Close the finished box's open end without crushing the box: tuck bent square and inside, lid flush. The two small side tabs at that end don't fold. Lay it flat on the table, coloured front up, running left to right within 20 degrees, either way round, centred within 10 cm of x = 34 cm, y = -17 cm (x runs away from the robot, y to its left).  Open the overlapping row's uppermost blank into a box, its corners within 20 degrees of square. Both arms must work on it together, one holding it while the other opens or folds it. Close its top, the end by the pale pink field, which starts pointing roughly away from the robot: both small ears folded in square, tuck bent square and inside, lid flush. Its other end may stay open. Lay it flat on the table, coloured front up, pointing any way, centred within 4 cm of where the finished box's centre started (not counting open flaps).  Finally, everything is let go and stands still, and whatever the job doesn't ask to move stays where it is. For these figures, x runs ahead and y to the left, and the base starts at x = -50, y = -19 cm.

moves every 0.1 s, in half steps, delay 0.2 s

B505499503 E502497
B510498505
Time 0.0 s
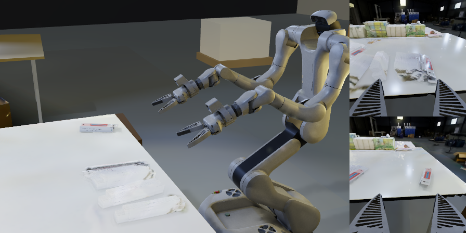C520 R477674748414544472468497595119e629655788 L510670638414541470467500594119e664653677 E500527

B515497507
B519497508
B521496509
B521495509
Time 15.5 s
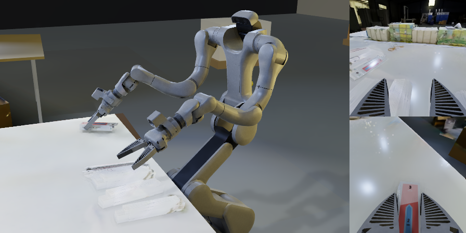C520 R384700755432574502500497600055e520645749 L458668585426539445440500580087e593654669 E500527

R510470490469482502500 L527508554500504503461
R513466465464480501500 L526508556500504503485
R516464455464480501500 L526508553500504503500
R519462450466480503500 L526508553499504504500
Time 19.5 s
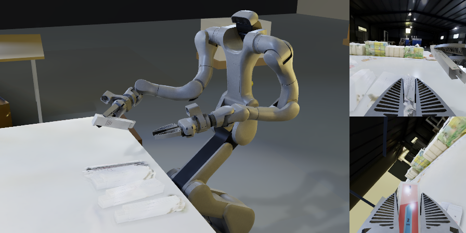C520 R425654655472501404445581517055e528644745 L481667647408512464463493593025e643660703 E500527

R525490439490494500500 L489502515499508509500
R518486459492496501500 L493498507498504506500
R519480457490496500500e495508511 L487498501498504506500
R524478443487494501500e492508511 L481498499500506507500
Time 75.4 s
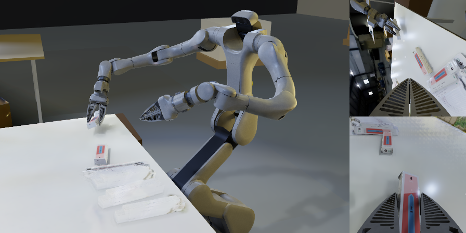C520 R395697750489572432401487503053e489627817 L468652653419547537535587465000e616623633 E500527

R495506496e499488509
R491502496
R496506492
R498510493
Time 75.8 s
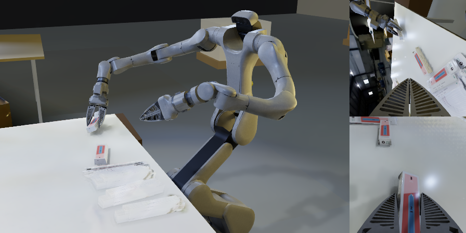C520 R394700749488577438401487503053e488625818 L468652653419547537535587465000e616623633 E500527

R499512494502502501490
R499512494
R500508500
R496506502501500498520
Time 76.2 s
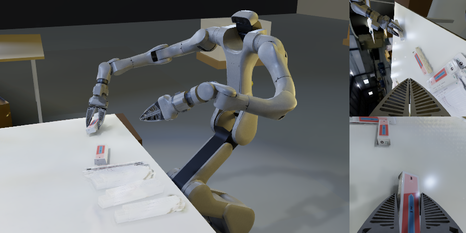C520 R394702748487577438401487504053e488626817 L468652653419547536535587465000e616623633 E500527

R495504504501500498520
R494498498500500500515e494492501
R496498499e498492506
R492492501
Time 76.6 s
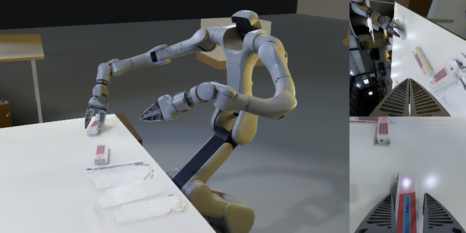C520 R394703748488578438401488504070e488626816 L468652653419547536535587465000e616623633 E500527

R494496501
R496496502
hold
hold
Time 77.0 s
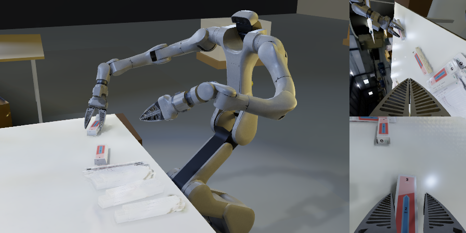C520 R394703748488578438401487504072e487625816 L468652653419547536535587465000e616623633 E500527

hold
hold
hold
hold
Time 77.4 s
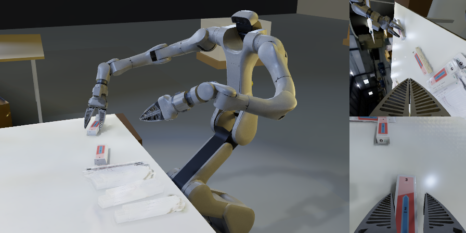C520 R393702748488578438401487504072e487625817 L468652653419547536535587465000e616623633 E500527

R505470514487498501500
R510438527472498502500
R511418533469496502500
R517414525470496500500
R509446511482498501500
R505490511
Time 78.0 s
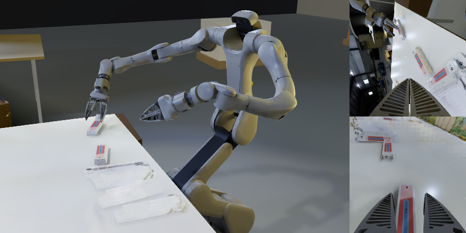C520 R395688750489564424401487504072e489624821 L468652653419547536535587465000e616623633 E500527

R502502504
hold
hold
hold
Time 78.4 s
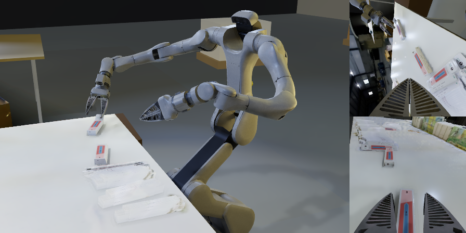C520 R396684752489560421401487504072e490624823 L468652653419547536535587465000e616623633 E500527

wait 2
L500498500500500500540
L500498500500500500540
L500500500500500500528
L500498500500500500505
L500498500
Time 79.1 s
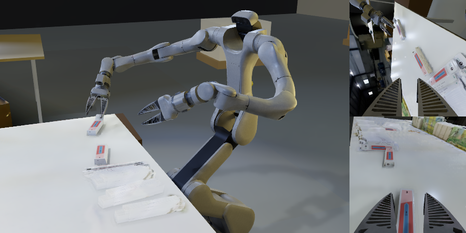C520 R396684752489560421401487504072e490624823 L468652653419547536535587465037e616623633 E500527

hold
hold
hold
hold
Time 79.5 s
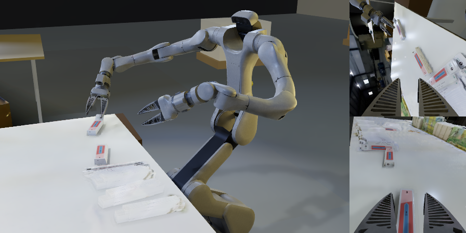C520 R396684752489560421401487504072e490624823 L468652653419547536535587465039e616623633 E500527

hold
hold
hold
hold
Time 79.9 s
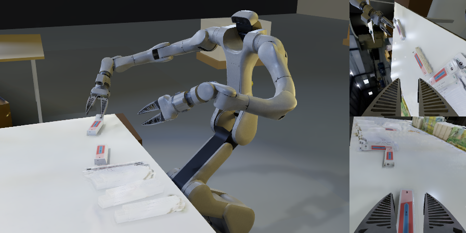C520 R396684752489560421401487504072e490624823 L468652653419547536535587465039e616623633 E500527

hold
hold
hold
hold
